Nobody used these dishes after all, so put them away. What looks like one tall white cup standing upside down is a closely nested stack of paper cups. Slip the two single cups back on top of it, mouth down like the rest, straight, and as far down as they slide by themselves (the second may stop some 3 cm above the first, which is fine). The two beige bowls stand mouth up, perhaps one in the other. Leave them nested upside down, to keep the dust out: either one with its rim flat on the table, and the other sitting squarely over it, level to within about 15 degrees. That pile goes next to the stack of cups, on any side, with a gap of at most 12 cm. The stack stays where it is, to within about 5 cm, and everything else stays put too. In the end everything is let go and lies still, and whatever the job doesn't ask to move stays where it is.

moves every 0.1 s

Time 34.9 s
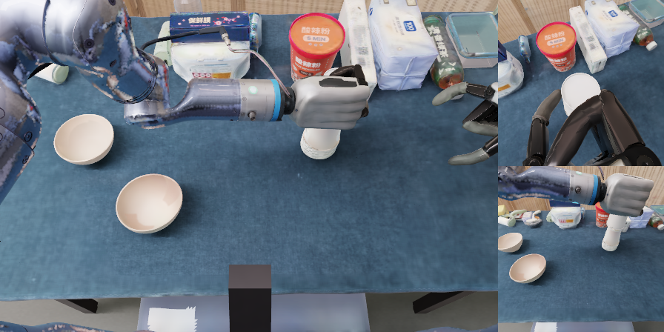C560 R579627337403524500500500600095e619547271 L538624357520570568593507465052e468550311

L496499502
L494499505498500499500
L496502504
L498504503
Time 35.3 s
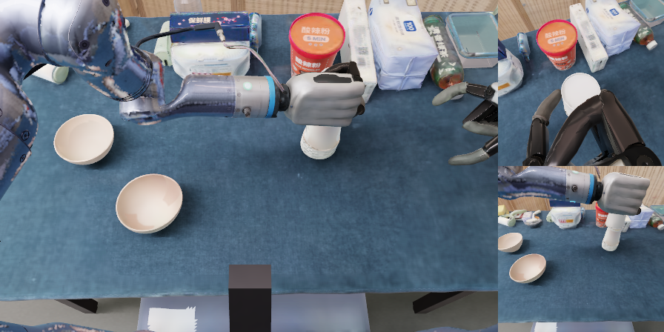C560 R579627337403524500500500600095e619547271 L536624358521572566593505465052e467551311

L499507500
L499507501
L500506501
L499508500
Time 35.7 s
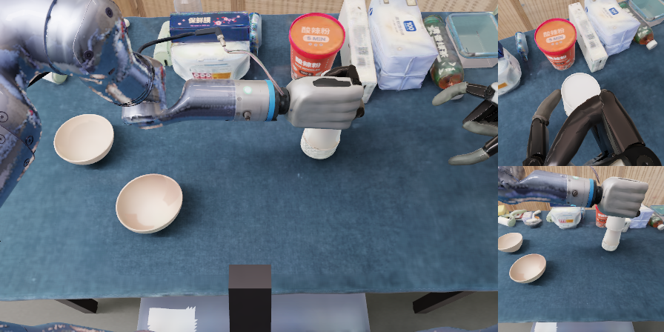C560 R579627337403524500500500600095e619547271 L537626358522571567593504464052e466553311

L500500500
L500500500500500500500
hold
hold
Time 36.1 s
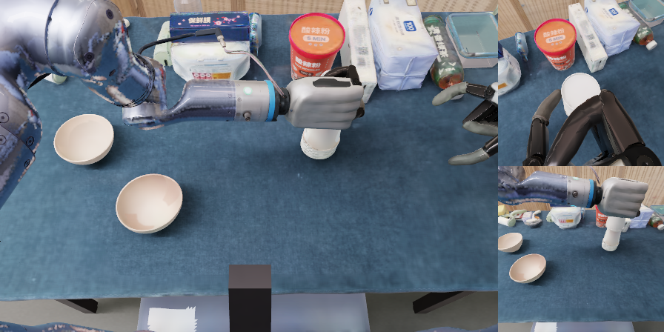C560 R579627337403524500500500600095e619547271 L537626358522571567593504464052e466554311

hold
hold
L500499499
L499498499
L499498498
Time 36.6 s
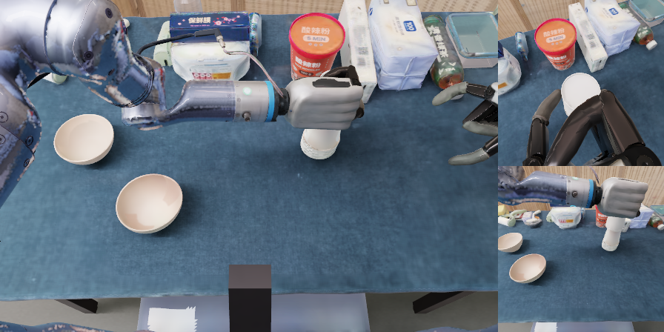C560 R579627337403524500500500600095e619547271 L536626358522571567593504464052e466553311

L499499498
hold
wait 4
L500501500
L500502501
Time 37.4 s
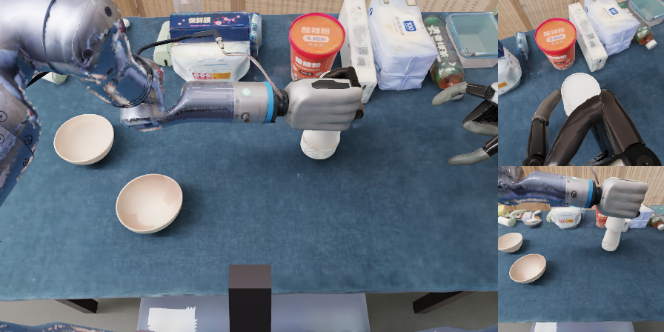C560 R579627337403524500500500600095e619547271 L536626358522571567593504464052e466553311

L500503500
L499504501
L499506500
L499507500
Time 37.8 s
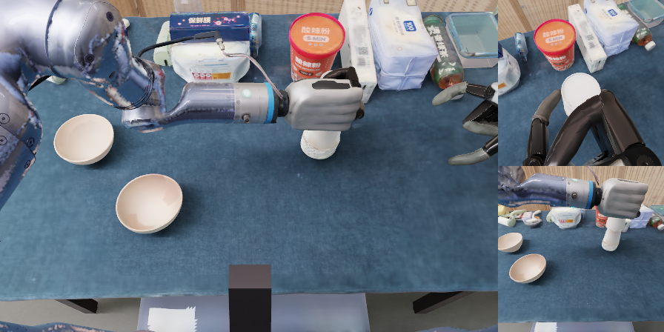C560 R579627337403524500500500600095e619547271 L537626358523570567593504464052e466554311

L498509500
L500500500500500500500
L500500500
hold
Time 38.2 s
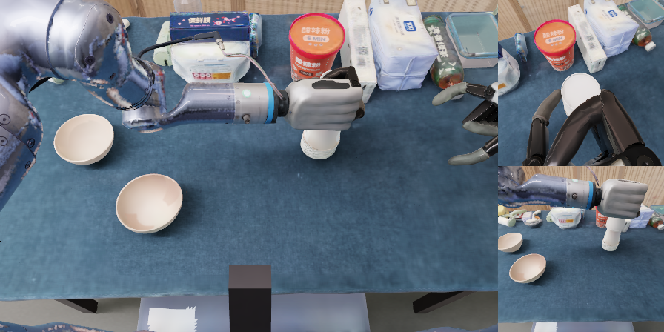C560 R579627337403524500500500600095e619547271 L537626358523570567593504464052e466555311

hold
hold
L500499499
L499497499
L497497497
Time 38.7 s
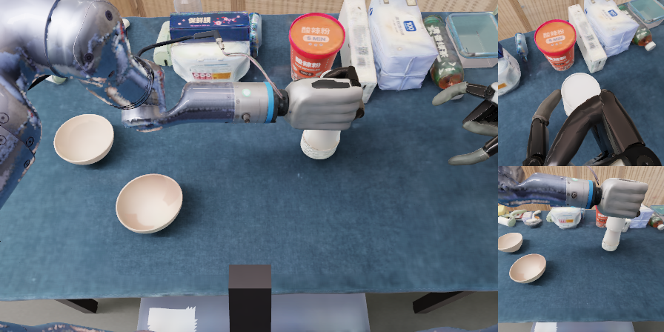C560 R579627337403524500500500600095e619547271 L536626358523570567593504464052e466554311

L495498496
L496500497
L498501499
hold
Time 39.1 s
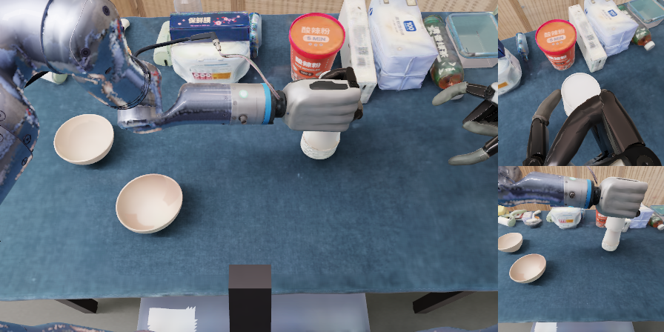C560 R579627337403524500500500600095e619547271 L536625357523570567593504464052e466553312

L499503500
L499504500
L499505500
L498506501
L498506501
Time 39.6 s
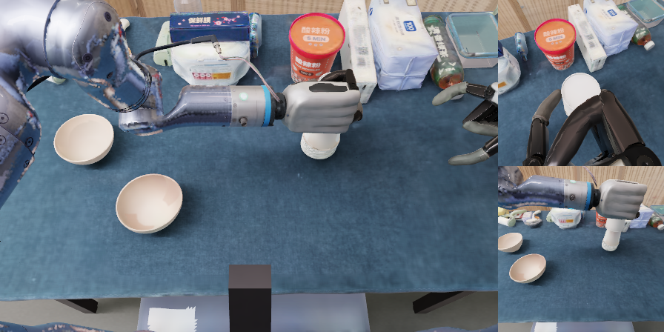C560 R579627337403524500500500600095e619547271 L536626357524570567593503464052e466555312

L498508500
L498508499
L497508499
L500500500500500500500
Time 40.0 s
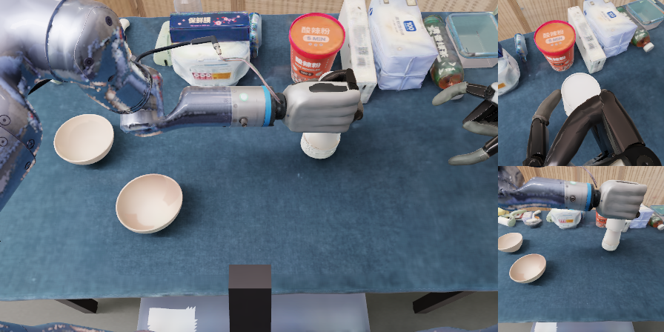C560 R579627337403524500500500600095e619547271 L536626357524569568593503464052e465556312

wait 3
L499502500
L498503499
L498504499
L498505499
L498505499
L498505499
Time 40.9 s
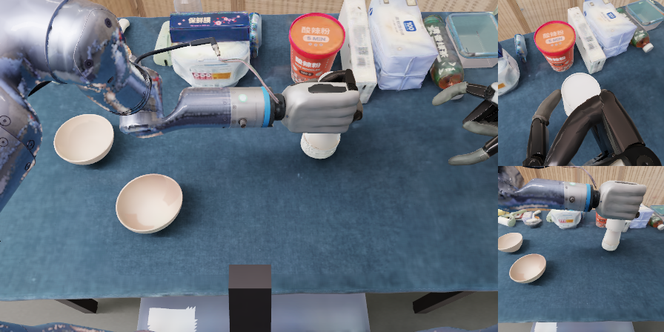C560 R579627337403524500500500600095e619547271 L536626357525569568593502464052e465556312

L498504499
L498504499
L498504499
L498504499
L498504499
L498504499
L498504499
L498504499
L498504499
L498504499
L498504499
L498504499
L499500500
L500496500
L506494503498500506500
L511492505496500510500
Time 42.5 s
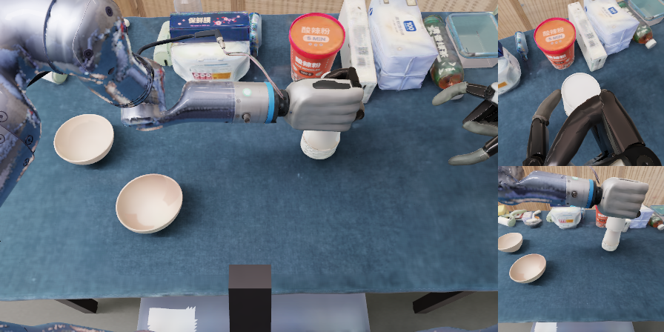C560 R579627337403524500500500600095e619547271 L537626358521573566593506464052e467552311

L513492505498500512500
L513495504500500512500
L513498503499501511500
L512499502499501510500
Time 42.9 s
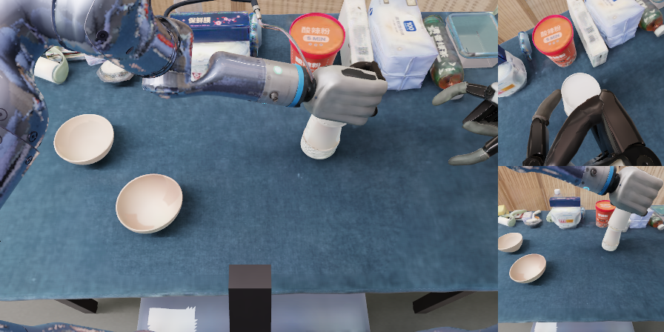C560 R579627337403524500500500600095e619547271 L542625359508578562591520463052e474543307

L507500503501501506500
L503501502
L499502501
L498502500
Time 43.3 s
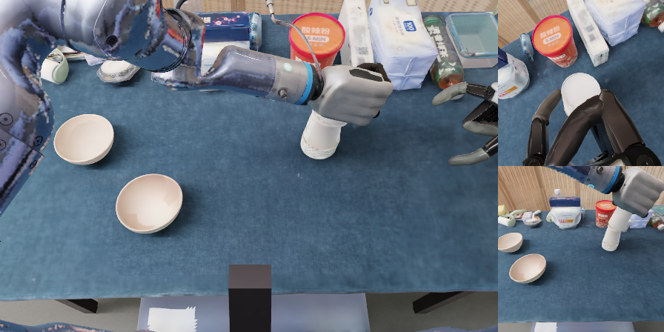C560 R579627337403524500500500600095e619547271 L543626359506577563590524463052e476542306

L497500500
L495500499
L494499500
L494499500
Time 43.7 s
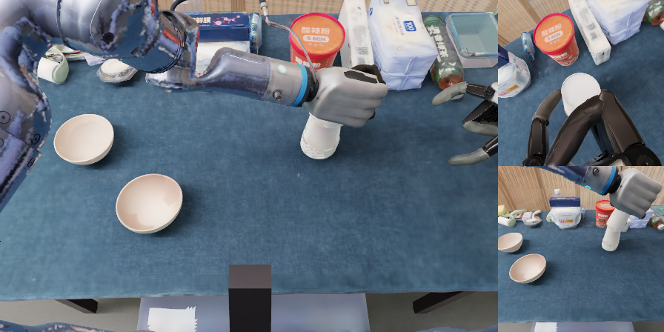C560 R579627337403524500500500600095e619547271 L541626359506577563590524463052e475542307

L497498500
hold
hold
hold
hold
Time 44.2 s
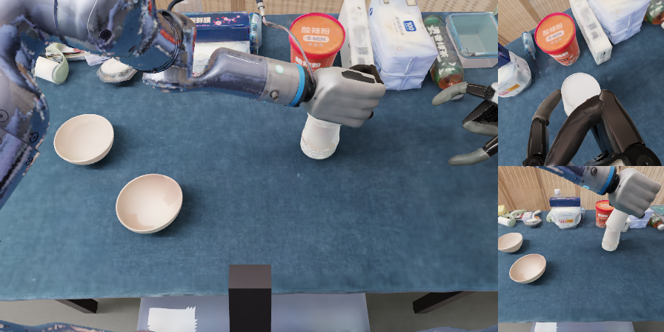C560 R579627337403524500500500600095e619547271 L540626359506577563590523463052e475542307

hold
hold
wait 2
L498500500501500496500
L495501499501500493500
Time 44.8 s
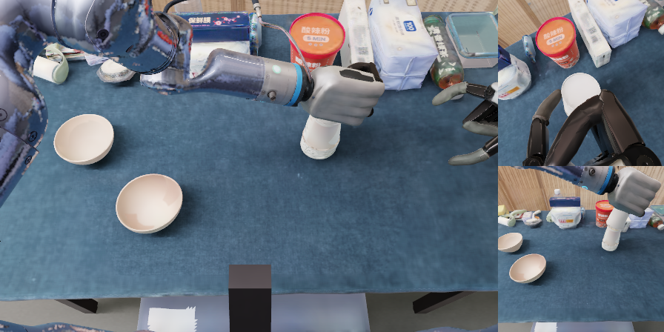C560 R579627337403524500500500600095e619547271 L540625359509576565590521463052e474543308

L493504497500499492500
L494503496500499491500
L496504497499499492500
L496505498499499493500
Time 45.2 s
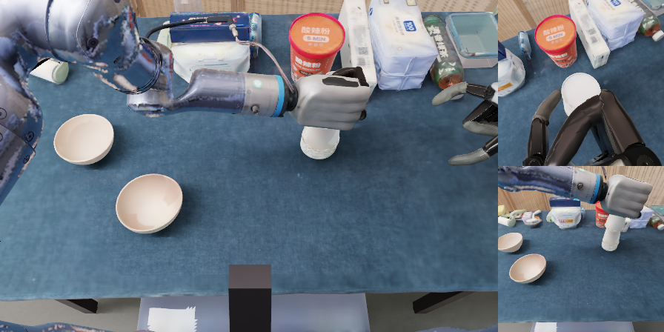C560 R579627337403524500500500600095e619547271 L538626358516574565592512464052e469548310

L498503500501500495500
L499504500500500496500
L500505499500500496500
L500506499500500497500
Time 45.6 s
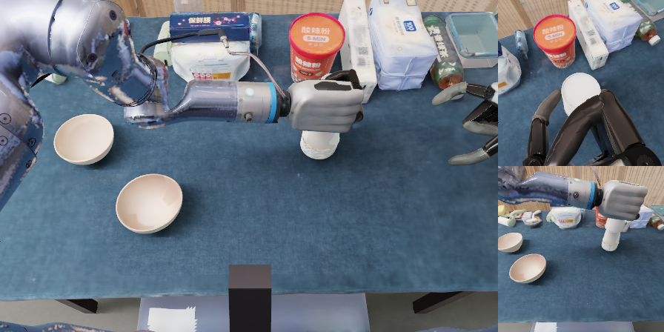C560 R579627337403524500500500600095e619547271 L537628358520572566593507464052e467553311

L501507499
L502506500
L502504500
L501502501
